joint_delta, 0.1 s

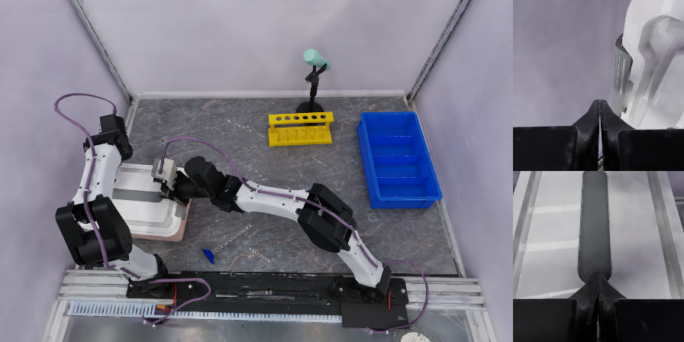R joints 65 127 100 10 -19 -8, 222 296 174, 8 96 -26, 100 -8 3, 0. L joints 16 89 73 -55 -46 27, 250 513 186, 2 75 -67, -5 -66 -75, 0. Camera -154 -13 967, 50 4 -87, 3 -100 -4

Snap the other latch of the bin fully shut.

R512502487467512504500 L500501549447499498500
